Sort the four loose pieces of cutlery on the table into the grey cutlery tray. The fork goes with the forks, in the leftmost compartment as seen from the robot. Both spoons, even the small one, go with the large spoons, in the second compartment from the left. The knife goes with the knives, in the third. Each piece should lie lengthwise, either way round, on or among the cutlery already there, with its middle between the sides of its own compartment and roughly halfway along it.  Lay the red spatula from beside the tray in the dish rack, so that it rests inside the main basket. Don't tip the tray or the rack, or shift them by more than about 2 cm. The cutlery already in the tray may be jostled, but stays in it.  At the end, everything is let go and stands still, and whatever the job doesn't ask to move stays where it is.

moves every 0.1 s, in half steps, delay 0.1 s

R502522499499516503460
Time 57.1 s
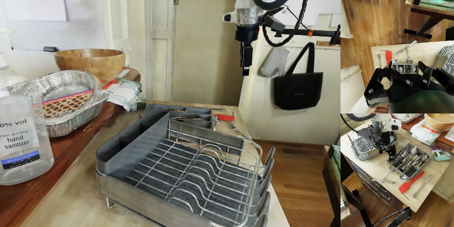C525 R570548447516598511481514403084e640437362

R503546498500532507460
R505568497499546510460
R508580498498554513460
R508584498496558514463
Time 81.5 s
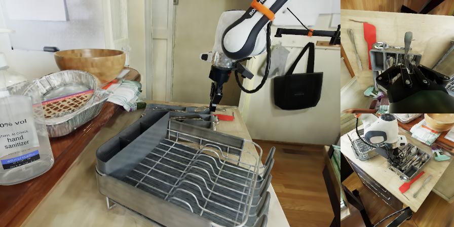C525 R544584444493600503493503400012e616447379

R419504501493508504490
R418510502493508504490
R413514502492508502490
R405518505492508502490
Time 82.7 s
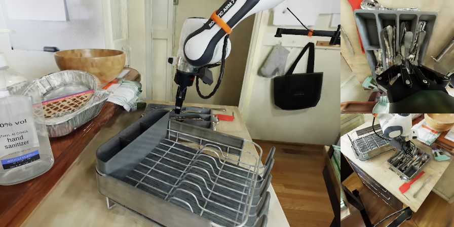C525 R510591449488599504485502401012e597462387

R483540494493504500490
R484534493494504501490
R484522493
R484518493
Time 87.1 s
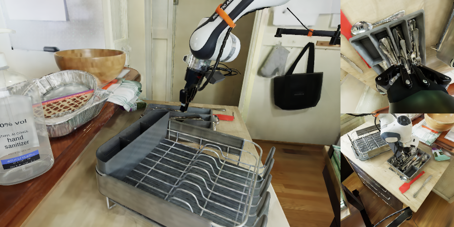C525 R516589452478597497452486413016e602459388

R558490492486554511500
R558488492486554511500
R559488493486554511500
R559488493487554510500
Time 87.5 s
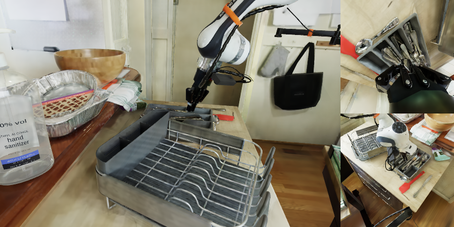C525 R524589453470595496431476431016e606456388

R556488493487554510500
R556488493486554511500
R556488493486554511500
R557488494486554511500
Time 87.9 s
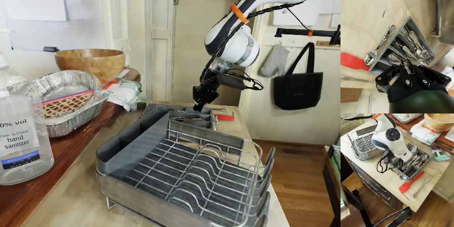C525 R530589453464593498420468450016e610454388

R555488495484554509500
R553488495484554509500
R550490494486554511500
R548490495486554511500
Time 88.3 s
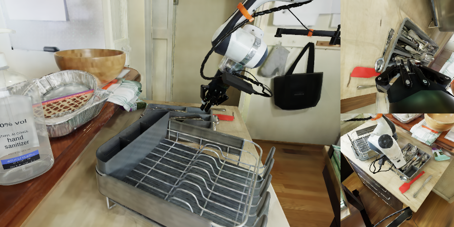C525 R538589455458591502412459478016e614452388

R545494494486552511500
R544496495486552511500
R550506498487544510500
R558516500491538508500
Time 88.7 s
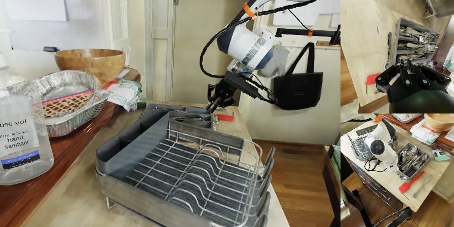C525 R544590455453588507412453505016e616451388

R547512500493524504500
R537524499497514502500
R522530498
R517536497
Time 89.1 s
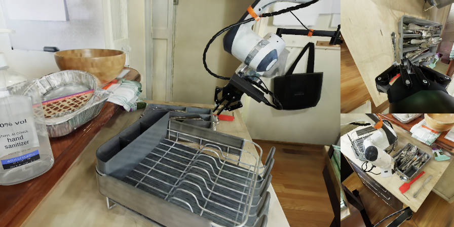C525 R551593456451587510415450518016e618451390

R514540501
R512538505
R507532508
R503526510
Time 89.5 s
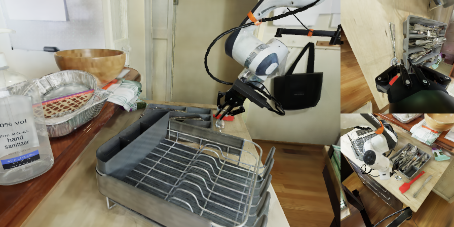C525 R553597454451587510415450519016e618452392

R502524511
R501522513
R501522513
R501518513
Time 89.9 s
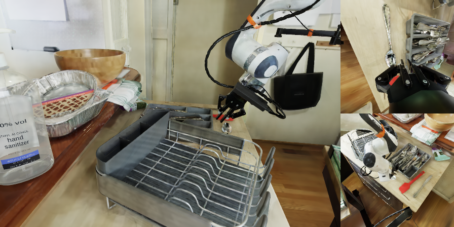C525 R555600454451587509415450519016e617454394

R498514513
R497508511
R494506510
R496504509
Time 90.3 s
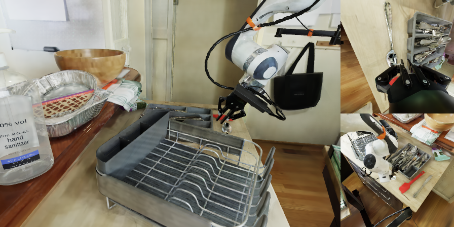C525 R555602455451587509415450519016e617455395

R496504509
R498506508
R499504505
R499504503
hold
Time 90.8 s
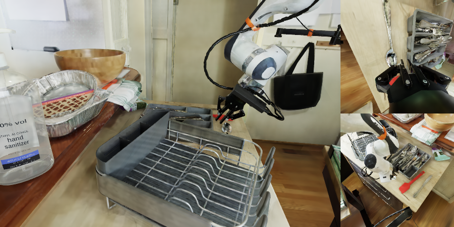C525 R554602456452587510415451519016e616455395

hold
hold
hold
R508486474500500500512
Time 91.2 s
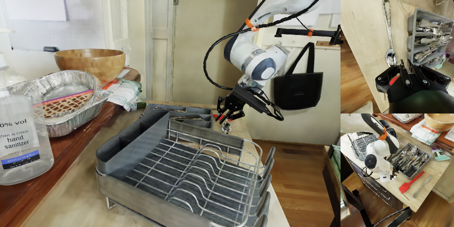C525 R554603456452587510415451519016e616455396

R516474451500500500512
R519470442500498500509
R525468436497498488500
R529468439495496475500
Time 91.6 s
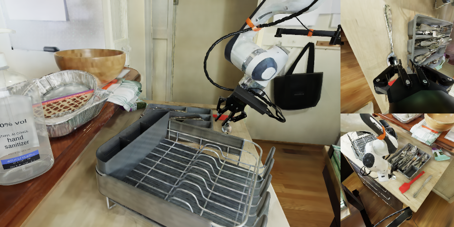C525 R555602452452587510415451519028e616454394

R527474440492498463500
R519478445492498463500
R519482449493502465500
R524488451492504463500
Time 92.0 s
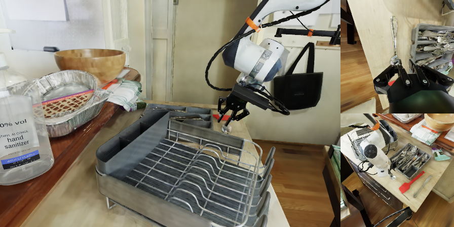C525 R556601447466594507408465517027e615452389

R529490455490504464500
R531494454490504467500
R530494457488504468500
R530494457488504468500
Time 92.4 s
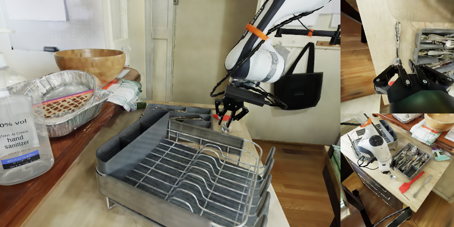C525 R557601444482598505403481517027e610450382

R531494458488504468500
R526492466490506471500
R521490476492506479500
R519490484495506487500
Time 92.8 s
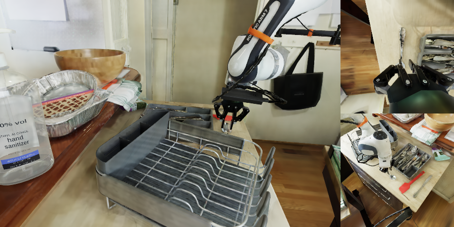C525 R559602439495600502402494517027e608450377

R519492489495506491500
R520494491495504491500
R519494489495504491500
R514494489496504493500
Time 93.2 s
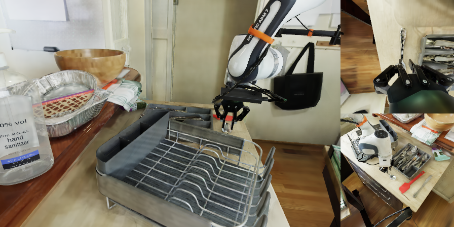C525 R560601439498600501402497517027e607450377

R506492490
R502492492
R501494495
R501496497
